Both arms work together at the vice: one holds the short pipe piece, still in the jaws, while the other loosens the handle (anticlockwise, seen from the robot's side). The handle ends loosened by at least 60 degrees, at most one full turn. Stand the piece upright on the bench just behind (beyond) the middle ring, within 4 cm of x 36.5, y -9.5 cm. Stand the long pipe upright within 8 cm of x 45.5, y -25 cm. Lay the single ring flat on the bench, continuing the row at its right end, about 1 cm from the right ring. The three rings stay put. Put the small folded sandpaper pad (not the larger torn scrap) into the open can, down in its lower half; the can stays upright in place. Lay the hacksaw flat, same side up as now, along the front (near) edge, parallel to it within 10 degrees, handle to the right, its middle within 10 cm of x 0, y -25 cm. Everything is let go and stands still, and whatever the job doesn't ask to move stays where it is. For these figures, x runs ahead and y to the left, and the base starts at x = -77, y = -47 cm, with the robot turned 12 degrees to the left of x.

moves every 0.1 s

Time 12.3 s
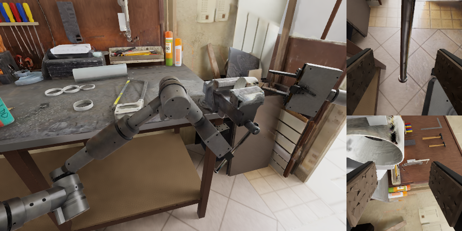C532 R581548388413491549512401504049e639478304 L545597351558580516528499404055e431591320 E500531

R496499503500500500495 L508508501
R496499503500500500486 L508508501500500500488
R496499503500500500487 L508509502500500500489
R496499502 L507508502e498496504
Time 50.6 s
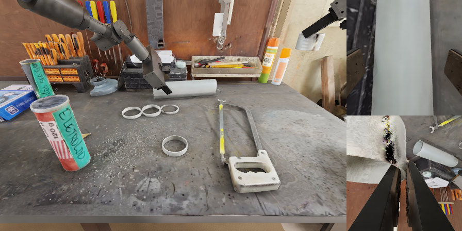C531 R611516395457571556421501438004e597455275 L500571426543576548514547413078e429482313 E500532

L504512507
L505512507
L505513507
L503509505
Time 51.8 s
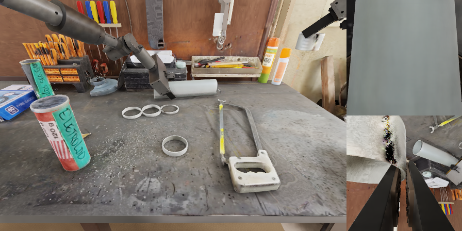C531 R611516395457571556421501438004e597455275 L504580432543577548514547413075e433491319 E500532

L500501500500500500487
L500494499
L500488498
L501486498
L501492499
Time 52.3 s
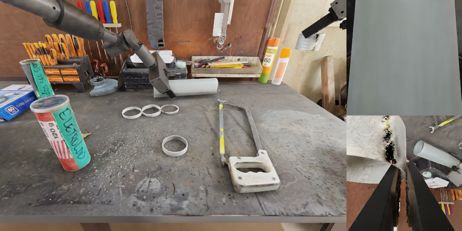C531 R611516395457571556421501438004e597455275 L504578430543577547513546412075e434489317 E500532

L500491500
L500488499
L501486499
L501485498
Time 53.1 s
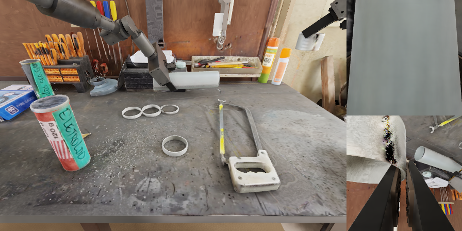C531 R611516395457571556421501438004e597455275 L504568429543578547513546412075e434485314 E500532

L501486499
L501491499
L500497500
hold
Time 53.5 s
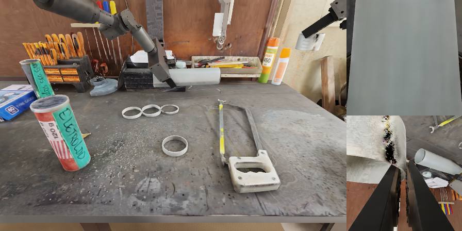C531 R611516395457571556421501438004e597455275 L505565429543577547513546412075e434484313 E500532

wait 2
L501499500501501501490e500500500
L502497501503504503490e501500499
L503494502506507506490e503500498
L506491502509511509490e504499496
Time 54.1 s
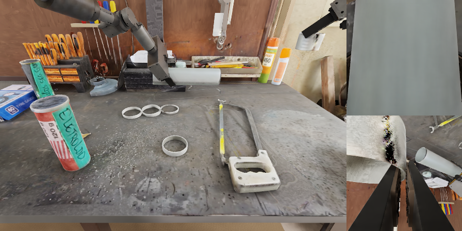C531 R611516395457571556421501438004e597455275 L505563430541577549503552415075e434484312 E500532

L508488503512514512490e506499495
L509485504515516514490e507498494
L511483504516519516490e507498494
L513480503517520518490e508498493
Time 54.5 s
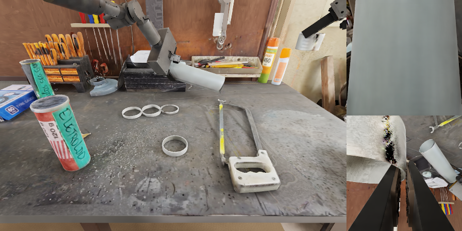C531 R611516395457571556421501438004e597455275 L509556432538574555468567433075e437483310 E500532

L514478503519521520490e508498492
L515476504520522521490e509498492
L515474503520521522490e509498492
L516473502520521523490e509498491
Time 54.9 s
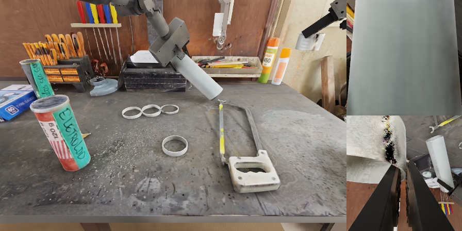C531 R611516395457571556421501438004e597455275 L515546433535568565429564471075e441482307 E500532

L517473502520521523490e509499492
L517473501519520523490e509499492
L516473500518519523490e509499492
L516473499518517522490e508499492
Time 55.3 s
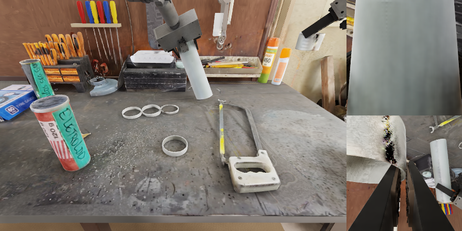C531 R611516395457571556421501438004e597455275 L521534434533560573408537511075e445482303 E500532

L515476499517515520490e507499492
L514478498515513518490e506499494
L512481498512511516490e505500495
L510485498510509513490e505500496
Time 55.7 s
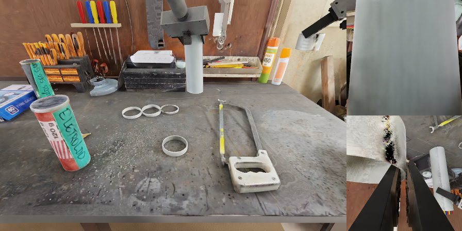C531 R611516395457571556421501438004e597455275 L527526434533554578406511532075e447481301 E500532

L507489498507506509490e503500496
L505493499504504505490e502500498
L502497500e501500499
hold
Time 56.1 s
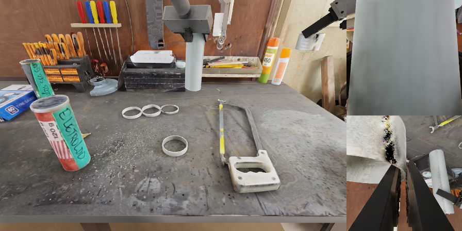C531 R611516395457571556421501438004e597455275 L529523433534551579408501539075e448481300 E500532

hold
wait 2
L501506500
L501512499
L500515499
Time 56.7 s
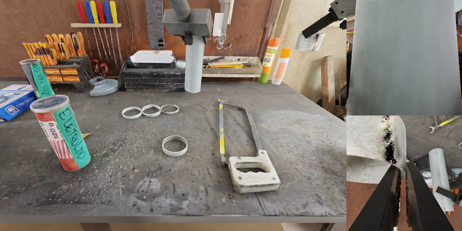C531 R611516395457571556421501438004e597455275 L529526433534551579408500539075e448481300 E500532

L500514500
L500512500
L500513500
L500514500
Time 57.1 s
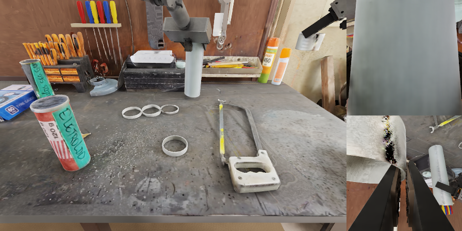C531 R611516395457571556421501438004e597455275 L529532433534551579408500539075e449482300 E500532

L500513500
L500508500
L500505500
L500503500500500500514
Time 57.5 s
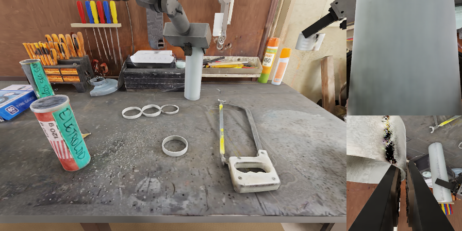C531 R611516395457571556421501438004e597455275 L529535433534551579408500539075e449482300 E500532

L500501500500499500505
hold
hold
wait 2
L498498496
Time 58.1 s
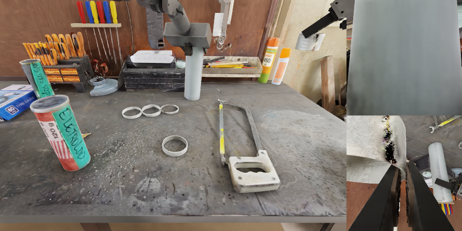C531 R611516395457571556421501438004e597455275 L529534433534550580408500539080e450482299 E500532

L496495491
L497492488
L497495492
L498494494
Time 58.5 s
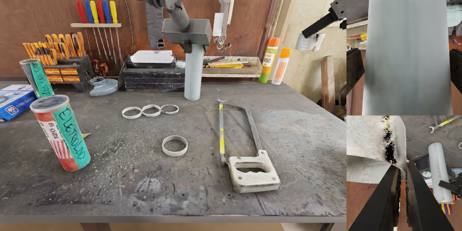C531 R611516395457571556421501438004e597455275 L528531429533550580408500539080e449478295 E500532

L497494492
L497495491
L497495492
L497495494
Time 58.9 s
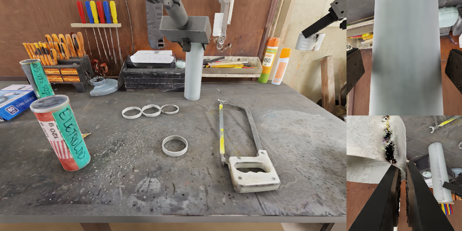C531 R611516395457571556421501438004e597455275 L526529426533550580408500539080e448476292 E500532

L498496494
L498497494
L498496495
L498497496
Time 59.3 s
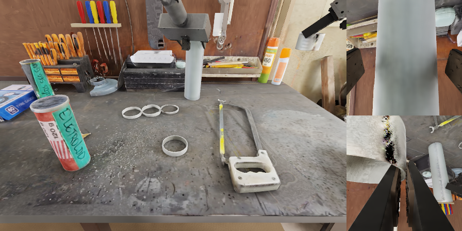C531 R611516395457571556421501438004e597455275 L526528424533550580408500539080e447474290 E500532

L499498497
L499498497
L499498497
L499499497
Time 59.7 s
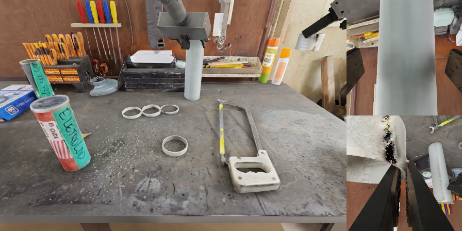C531 R611516395457571556421501438004e597455275 L525527422534550580408500539080e446473289 E500532

L499499497
L499498497
L499498498
L499499498
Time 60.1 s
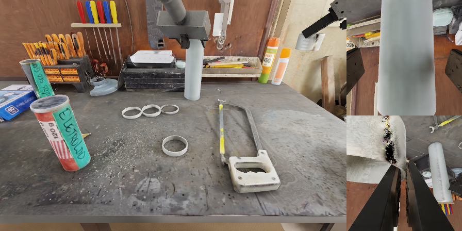C531 R611516395457571556421501438004e597455275 L525526421534550580408500539080e446472288 E500532

L499499498
L499499498
L499499498
L499499498
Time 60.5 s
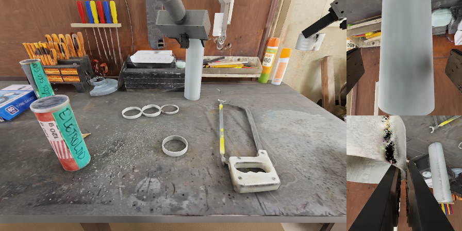C531 R611516395457571556421501438004e597455275 L524526420534550580408500539080e445471287 E500532

L500499498
L499499498
L499499497
L499499498
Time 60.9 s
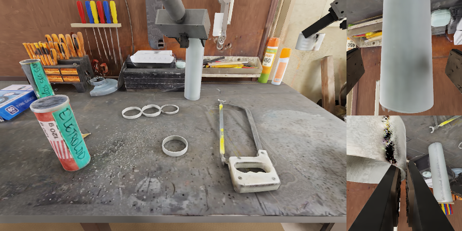C531 R611516395457571556421501438004e597455275 L524525419534550580408500539080e445471286 E500532

hold
hold
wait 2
L500507495498501500500e497499500
L499524481494501501500e491495499
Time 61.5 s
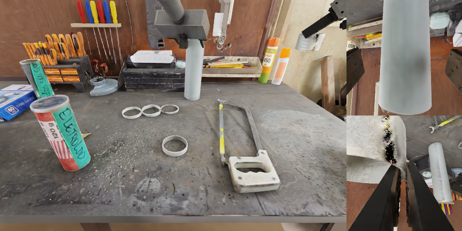C531 R611516395457571556421501438004e597455275 L523528417534552578408501539080e443470286 E500532

L497543461490501502500e484491497
L497557440487503503500e477488494
L497563423485506505500e473486493
L494563409485508506500e469486493
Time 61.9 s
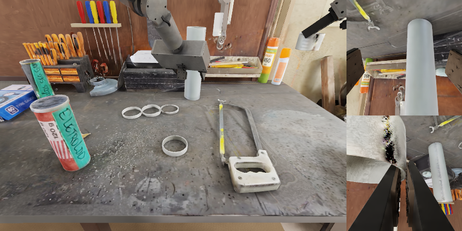C531 R611516395457571556421501438004e597455275 L522553389534569564410504544080e433465284 E500532

L491555401487509506500e466487493
L488547399490510507500e466489493
L484536409494511507500e469491493
L483527424496511506500e473493494
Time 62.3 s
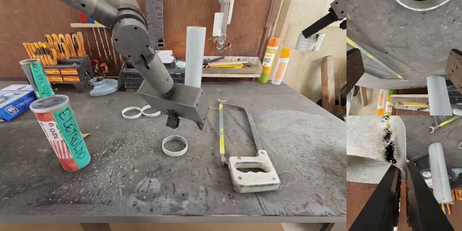C531 R611516395457571556421501438004e597455275 L516572348535580549417502556080e420460281 E500532

L486518443498509504500e479496496
L490510467499505503500e487498498
L497502489e495499499
L499501497
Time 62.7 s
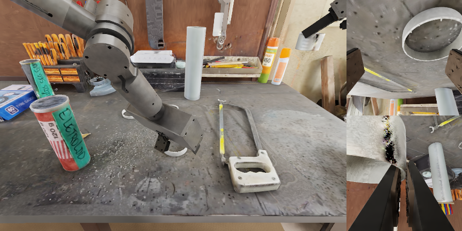C531 R611516396457571556421501438004e597455275 L512576335535582545421500562080e415459280 E500532

hold
hold
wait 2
R493502502e497501500
R473505509498500500496e489502502
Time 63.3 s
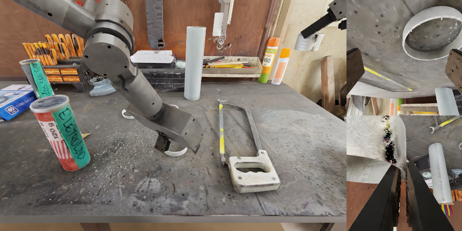C531 R610516396457571556421502438004e597455275 L512576335535582545421500562080e415459280 E500532

R447511516497501499496e479504504
R423518520496501499496e469507504
R404526518495500499496e463510506
R391535513495499500496e459513506
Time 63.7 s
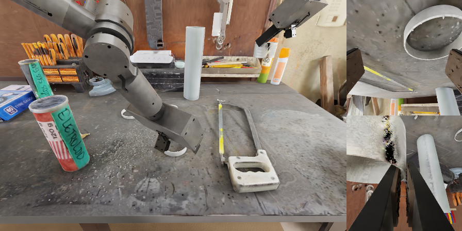C531 R573526404458575552420496440004e583459277 L512576335535582545421500562080e415459280 E500532

R385542505495500501496e457516505
R386548496494500500496e458517503
R395550488494500501496e462518503
R411546483495499501496e467517501
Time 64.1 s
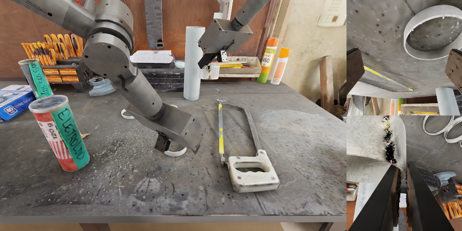C531 R531543403457578546419490442004e567465278 L512576335535582545421500562080e415459280 E500532

R434538483496499501496e475514500
R462523489e486509500
R486509496e495503499
R498502499
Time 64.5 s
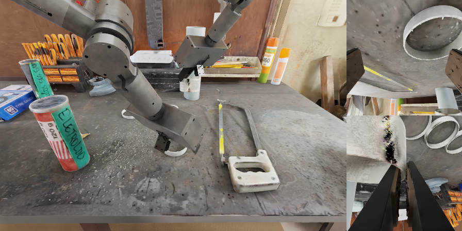C531 R512553398456579543420488441004e560469279 L512576335535582545421500562080e415459280 E500532

hold
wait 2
R491505505501500499496e495505503
R468518515505501496496e484515510
R441530522510500495496e473526516
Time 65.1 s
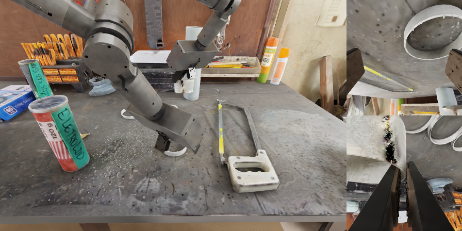C531 R503558403460578548419494442004e556473281 L512576335535582545421500562080e415459280 E500532

R421534519512497497496e468534518
R419531511510495501496e471533516
R443520504506496502496e482523510
R478510500e493510504
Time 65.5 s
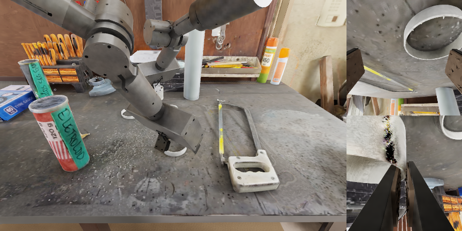C531 R476568407457572555421500438004e546484287 L512576335535582545421500562080e415459280 E500532

R496504499
R500501500
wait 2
R497503505
R494506509
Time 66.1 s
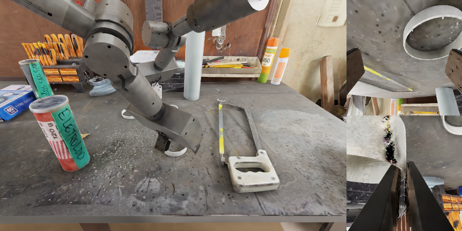C531 R474569408457571556422501438004e545485288 L512576335535582545421500562080e415459280 E500532

R494508509
R495507508
R495508507
R494510508
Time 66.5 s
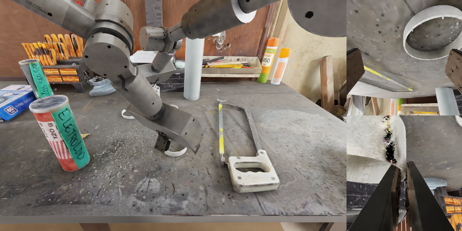C531 R472572412457571556422501438004e544489292 L512576335535582545421500562080e415459280 E500532

R494510508
R495509507
R498508504
R500508501
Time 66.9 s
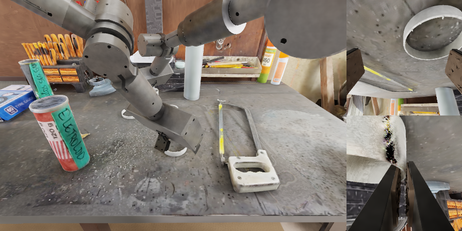C531 R470575414457571555422501438004e543493294 L512576335535582545421500562080e415459280 E500532

R500506500
R500505499
R500503500500500500514
R500501500500500500514
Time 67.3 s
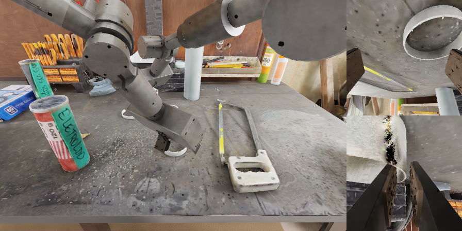C531 R470576415457571556422501438014e542493295 L512576335535582545421500562080e415459280 E500532

R500500500500500500505
hold
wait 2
R500495500
R500489500
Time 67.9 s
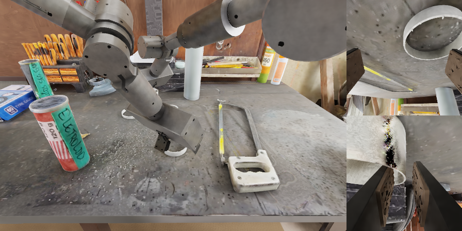C531 R470576414457571555422501438017e542493294 L512576335535582545421500562080e415459280 E500532

R500486500
R500488500
R500489499500500500512
R501488498500500500512
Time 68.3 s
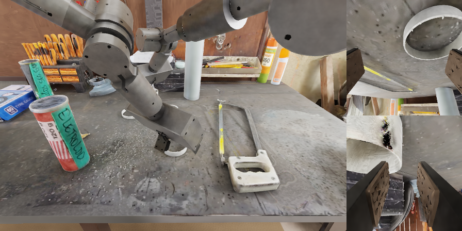C531 R470572413457572555422501437026e543492293 L512576335535582545421500562080e415459280 E500532

R502486498
R502489499
R502490499500500500508
R502488498500500500508
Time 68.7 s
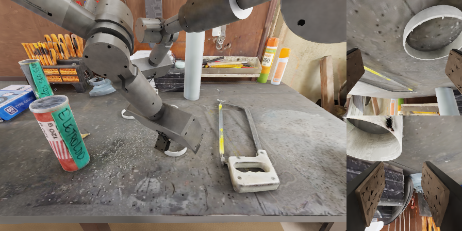C531 R470566413457571555422501437036e544489292 L512576335535582545421500562080e415459280 E500532

R501493499
hold
hold
hold
R504501497500499499500e501497497
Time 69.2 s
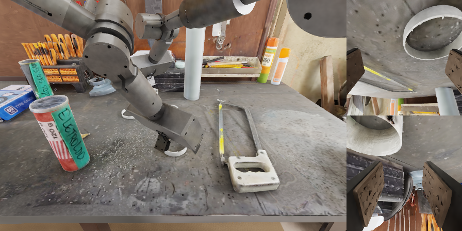C531 R471564412457571555422501437037e544488290 L512576335535582545421500562080e415459280 E500532

R517502490500498494500e504491492
R533504481499495489500e508483486
R547505470497492484500e512477480
R558506457495490482500e516472473
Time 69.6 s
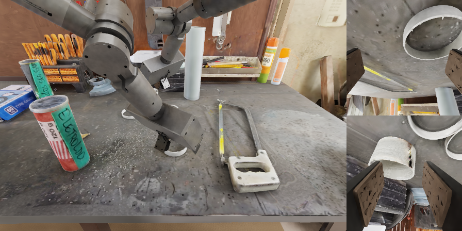C531 R487567402467580549430514430037e548480284 L512576335535582545421500562080e415459280 E500532

R565507444493486480500e521468467
R569507432491484480500e524468463
R572508421489482480500e527469458
R570508416488480482500e529473458
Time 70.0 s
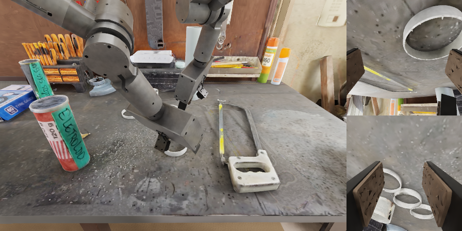C531 R514571376482593532453521414037e557468270 L512576335535582545421500562079e415459280 E500532

R566509412487480485500e530477458
R560508414486480487500e529481460
R553507422487481490500e527486465
R544506434489484492500e524490470
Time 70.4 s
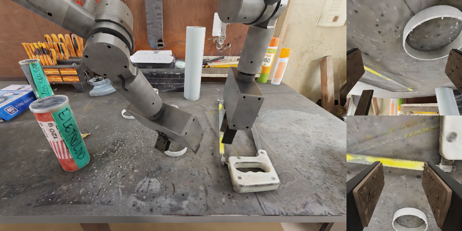C531 R541575339495599509485508402037e569460254 L512576335535582545421500562079e415459280 E500532

R532504450492488495500e518494477
R519503471495493497500e510497487
R506501490498498499500e504499496
R501500498
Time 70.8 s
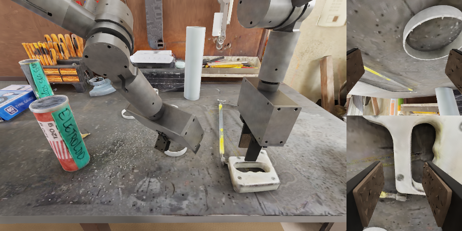C531 R551576325501600500497500400037e574458247 L512576335535582545421500562079e415459280 E500532

hold
hold
hold
R502503500 L501502501500500500489
R504507500 L502504503500500500489
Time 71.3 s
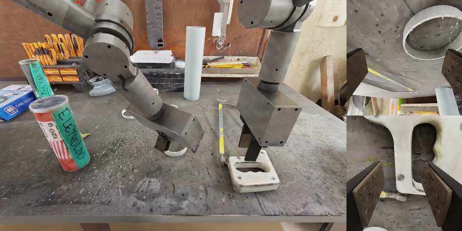C531 R551577325500600500497500400037e574458247 L512576336535582545421500562071e415459280 E500532

R503509500 L502504503500500500478
R502510500 L502504503500500500480
R501509500 L502504503500501500493
R501508500 L502504503500501500481
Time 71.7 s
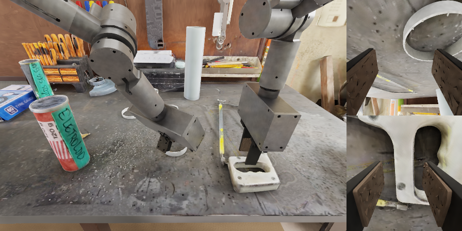C531 R552580325500600501497501400037e574458249 L513578337535582545421500562052e417460281 E500532

R500508500 L502505502500500500482
R500507500 L502504502500500500494
R500506500 L501503502
R500505500 L501503501
